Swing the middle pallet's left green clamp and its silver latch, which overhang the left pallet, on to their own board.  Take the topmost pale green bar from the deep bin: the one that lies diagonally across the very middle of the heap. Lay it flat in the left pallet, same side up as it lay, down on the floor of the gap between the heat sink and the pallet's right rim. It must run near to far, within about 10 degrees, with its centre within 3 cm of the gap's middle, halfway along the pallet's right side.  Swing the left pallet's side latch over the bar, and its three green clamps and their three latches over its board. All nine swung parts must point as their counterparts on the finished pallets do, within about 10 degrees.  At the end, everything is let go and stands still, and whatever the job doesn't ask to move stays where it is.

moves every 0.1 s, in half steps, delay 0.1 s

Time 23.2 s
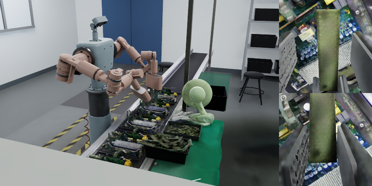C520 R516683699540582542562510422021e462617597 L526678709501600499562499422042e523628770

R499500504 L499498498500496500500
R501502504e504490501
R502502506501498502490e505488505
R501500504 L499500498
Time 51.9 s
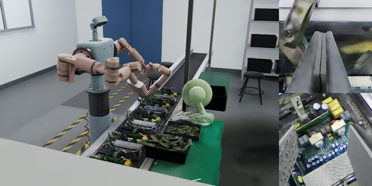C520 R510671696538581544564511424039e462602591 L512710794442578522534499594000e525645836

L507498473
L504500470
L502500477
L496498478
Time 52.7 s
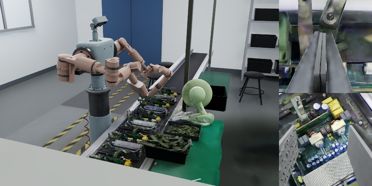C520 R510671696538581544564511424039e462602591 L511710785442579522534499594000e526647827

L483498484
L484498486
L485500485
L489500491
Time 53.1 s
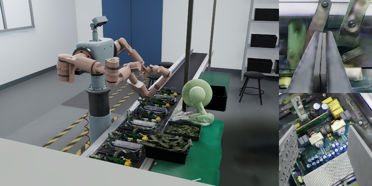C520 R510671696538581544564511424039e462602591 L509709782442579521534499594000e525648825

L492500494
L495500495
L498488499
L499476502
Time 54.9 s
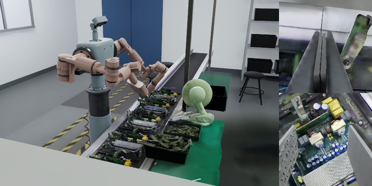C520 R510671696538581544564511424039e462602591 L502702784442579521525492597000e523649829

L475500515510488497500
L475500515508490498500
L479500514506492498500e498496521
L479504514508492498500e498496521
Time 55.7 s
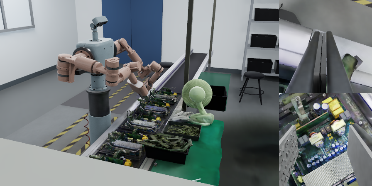C520 R510671696538581544564511424039e462602591 L493703789442579521509480598000e520651836

L493526506
L497530503
L497526503
L504514513
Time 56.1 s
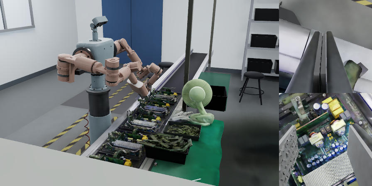C520 R510671696538581544564511424039e462602591 L491708790442579521506479598000e518653839

L512504521
L515500525
L513500523
L517500522
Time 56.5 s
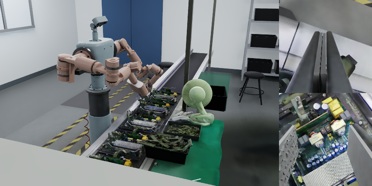C520 R510671696538581544564511424039e462602591 L493709794442579521507479598000e518652842

L521500521
L522500521
L522500521
L525500514
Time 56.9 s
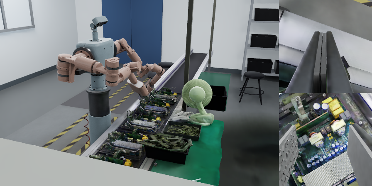C520 R510671696538581544564511424039e462602591 L497709799442579521507479598000e518650844

L527500507e515480502
L530500504e518478499
L532500503
L521500500
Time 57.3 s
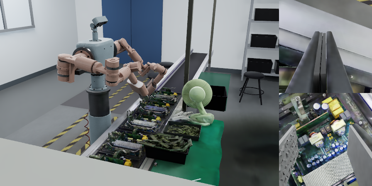C520 R510671696538581544564511424039e462602591 L503709800442578521507479598000e521647845

L520500496
L524500491
L528500488
L528500488
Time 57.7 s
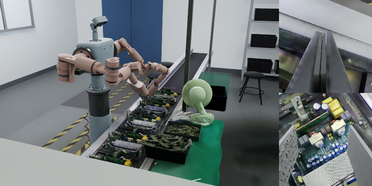C520 R510671696538581544564511424039e462602591 L507709800442578521507478597000e522645843

L517500493
L516500489
L520500484
L523498479
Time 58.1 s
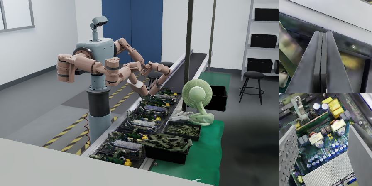C520 R510671696538581544564511424039e462602591 L511709799442578521507478597000e524645840

L523498479
L515500485
L507500481
L504500476
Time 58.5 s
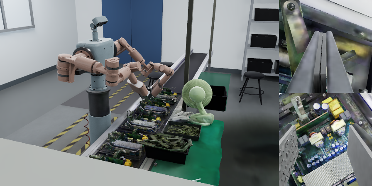C520 R510671696538581544564511424039e462602591 L515709794442578521506478597000e526644835

L504500470
L504500478
L501500487
L498500492
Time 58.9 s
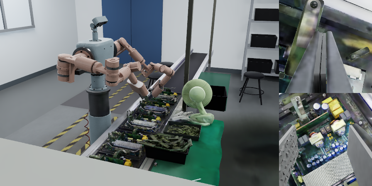C520 R510671696538581544564511424039e462602591 L516709790442578521507479597000e527644831

L499488496
L502478501
L505472505
L506472507
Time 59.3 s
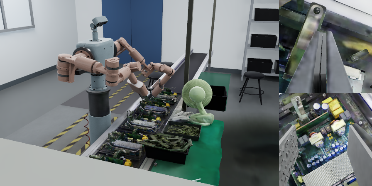C520 R510671696538581544564511424039e462602591 L516706789442578521507478597000e528643831

L506472507
L504480505
L509492510497504497500
L518498518495508495500
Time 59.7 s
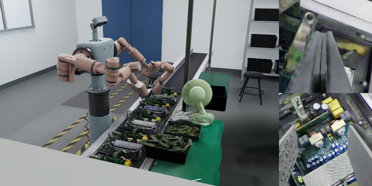C520 R510671696538581544564511424039e462602591 L517702791442579521507479597000e529641832

L521500523492508494500
L521502523492508494500
L519502524495508495500
L519502522495508495500
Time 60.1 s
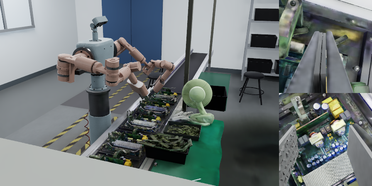C520 R510671696538581544564511424039e462602591 L521701795446582521513484598000e529639836

L521502521492508494500
L521500523492508494500
L519500524495508495500
L519502524495508495500
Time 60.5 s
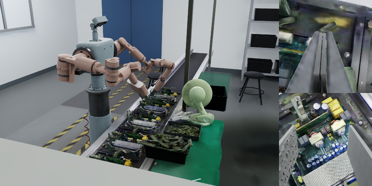C520 R510671696538581544564511424039e462602591 L525702799451585519519489598000e528637841

L512502513495504497500
L512500513495504497500
L518500518495508495500
L521502523494508493500
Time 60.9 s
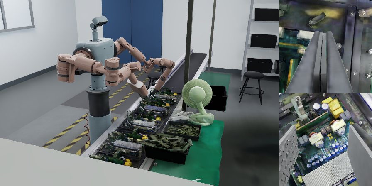C520 R510671696538581544564511424039e462602591 L528702803454587518523492597000e528636845

L519502524492508494500
L519502524492508494500
L512500513497504497500
L512506511497504497500
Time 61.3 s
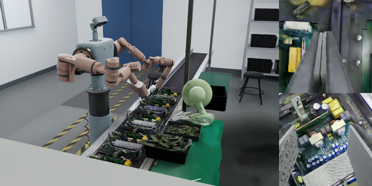C520 R510671696538581544564511424039e462602591 L532702807458589516529496596000e526635850

L515514515495508497500
L516516520495508495500
L513514517495504495500
L507520510
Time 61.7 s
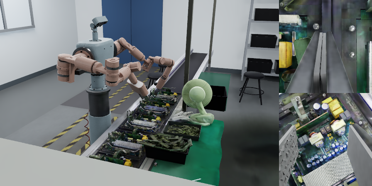C520 R510671696538581544564511424039e462602591 L535705810461591515533499594000e525634852

L501526502
L499528498
L499520498
L495510489
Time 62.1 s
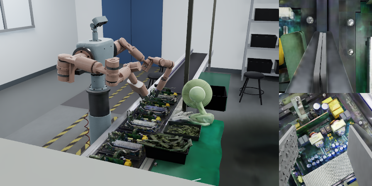C520 R510671696538581544564511424039e462602591 L536709810463592514533499594000e524636853

L493502477
L492500471
L493500477
L496500478
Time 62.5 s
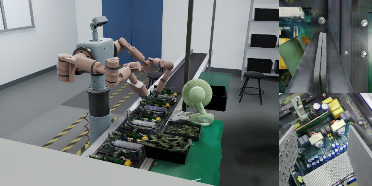C520 R510671696538581544564511424039e462602591 L534710807462591514533499594000e524637851

L497500474
L498500470
L499500473e511496480
L506500476e513492480
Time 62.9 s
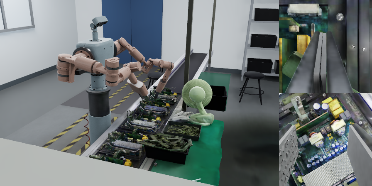C520 R510671696538581544564511424039e462602591 L533710802462592514533500594000e525638847

L514500475
L515500473
L510500483
L506500490
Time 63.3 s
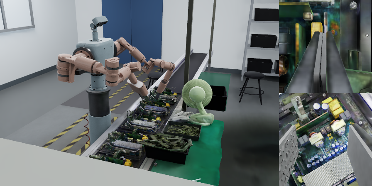C520 R510671696538581544564511424039e462602591 L535710797462591514533499594000e528637843

L505500495
L501488498
L501476502
L499472504
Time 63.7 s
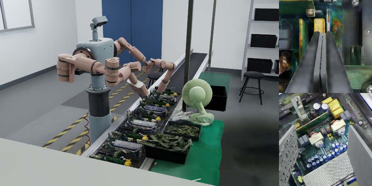C520 R510671696538581544564511424039e462602591 L536709796462591514533499594000e529637841

L499470504
L499470504
L499482502
L510494506499502498500
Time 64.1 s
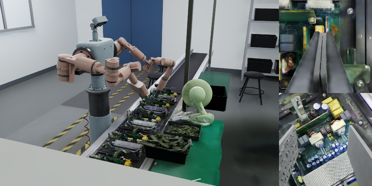C520 R510671696538581544564511424039e462602591 L535703797462591514534499594000e529635843

L522500510498502494500
L529502513498500492500
L527502515498498494500
L527502513498498494500
